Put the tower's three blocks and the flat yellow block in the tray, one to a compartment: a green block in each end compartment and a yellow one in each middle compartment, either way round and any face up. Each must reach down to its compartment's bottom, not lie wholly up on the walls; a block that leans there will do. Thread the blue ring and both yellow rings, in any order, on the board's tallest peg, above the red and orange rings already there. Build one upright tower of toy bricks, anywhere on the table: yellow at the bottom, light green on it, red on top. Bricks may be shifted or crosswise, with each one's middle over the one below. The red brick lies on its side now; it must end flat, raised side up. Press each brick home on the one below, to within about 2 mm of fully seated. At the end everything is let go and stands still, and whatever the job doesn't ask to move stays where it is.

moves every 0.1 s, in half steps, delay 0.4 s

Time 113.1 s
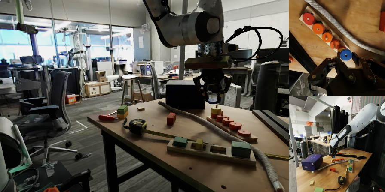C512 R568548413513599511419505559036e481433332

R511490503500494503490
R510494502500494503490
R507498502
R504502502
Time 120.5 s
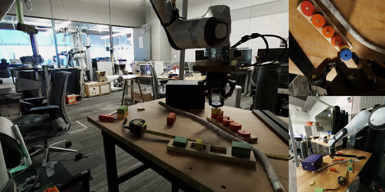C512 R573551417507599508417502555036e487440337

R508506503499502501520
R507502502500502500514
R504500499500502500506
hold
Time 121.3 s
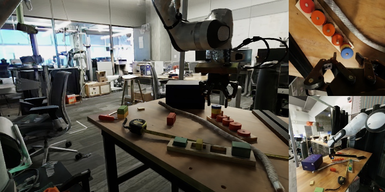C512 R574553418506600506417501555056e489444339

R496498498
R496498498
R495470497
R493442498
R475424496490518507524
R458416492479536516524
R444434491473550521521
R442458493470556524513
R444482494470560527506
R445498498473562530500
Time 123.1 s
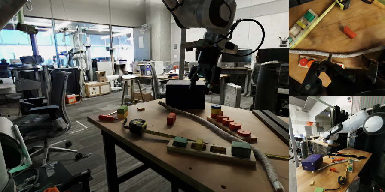C512 R551539415465593488469501595080e489447342

R431512495505564541500
R431512492506562540500
R434528492506544524500
R435546491504528513500
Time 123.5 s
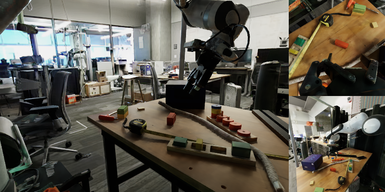C512 R541540416444583500500500600080e492448340

R442560493501514504500
R453566496500510500500
R470546497503506497500
R485526498503504497500
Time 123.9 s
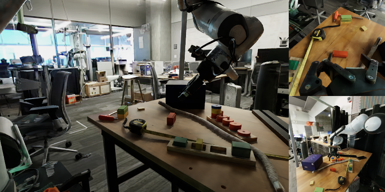C512 R534544415432571518526500597080e493446336

R493512498504504496500
R496504501504502496500
R497504500504502496500
R497504500504502496500
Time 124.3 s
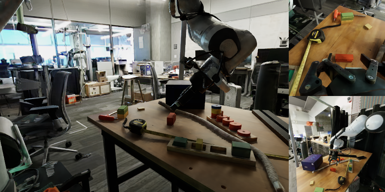C512 R527552414431570519529503596080e492444336

R496502498504502496500
R496500498
R496498498
hold
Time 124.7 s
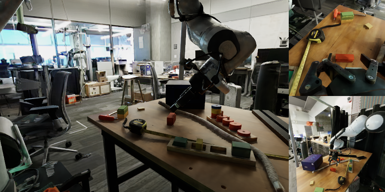C512 R527553414431570520530502595080e492444336

hold
hold
hold
hold
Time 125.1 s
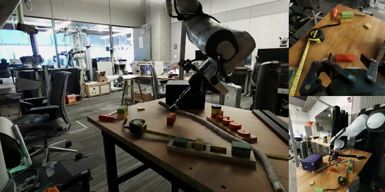C512 R527553414432570522531500595080e491443335

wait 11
R500518503
R500532503
R501540504500502500500
R501534504
R501530504
R500524503
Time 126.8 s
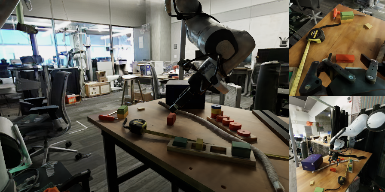C512 R527553414433571522531500595080e491443335

R501520504
R501520504500502500500
R501520504
R500520503
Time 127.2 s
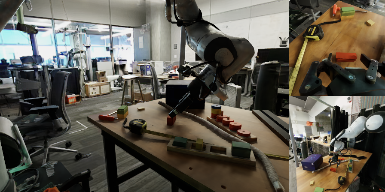C512 R526558414433570522532500595080e492445337

R500518503
R500512503
R501506504
R501502504
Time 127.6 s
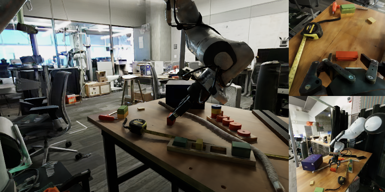C512 R526561414433570523532500595080e492446337

R501500504
R501500504
R501500504
R501500504501502499460
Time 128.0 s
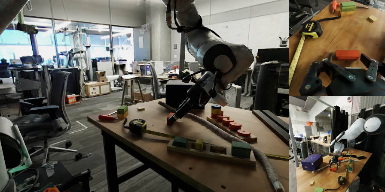C512 R526563414433570523533501595080e493447338

R501500504501502499460
R500500503500500500460
R497500500500500500460
R497500500500500500460
R497500500500500500460
R497500500500500500460
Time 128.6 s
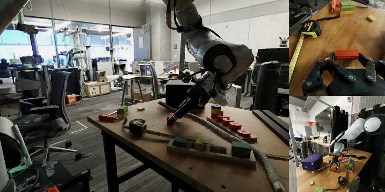C512 R527563414433571523533500594066e493447338

hold
hold
hold
hold
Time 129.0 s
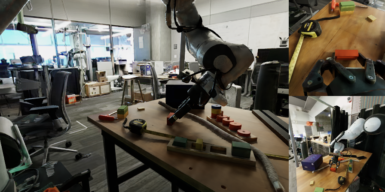C512 R527563415433571524533500594064e493447338

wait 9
R499470496
R499442496
R489412502494498484490
R476386506488496468490
R455382513480494451490
R435384521475492436490
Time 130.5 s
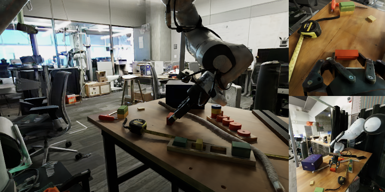C512 R527563415433571524533500594064e492446337

R418408522476492428490
R413430519476494425490
R410454516477496424490
R413472517479496425490
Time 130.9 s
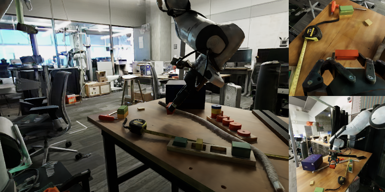C512 R526551417445581519531499595064e484437334

R413482519481496425490
R415486525484496425490
R415486531486496424490
R419484535489496424490
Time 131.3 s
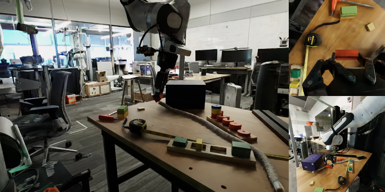C512 R513542423479598505525501597064e466425330

R423484540490496423490
R426484540490496423490
R438490539489498421490
R449496545489498421490
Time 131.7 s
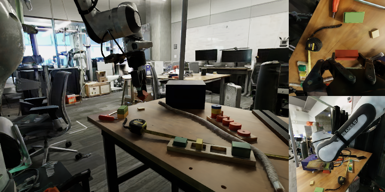C512 R498541427518598494520502598064e454422329

R459518550493502442490
R464538556499504463490
R480552550501506480490
R496554544501506486490
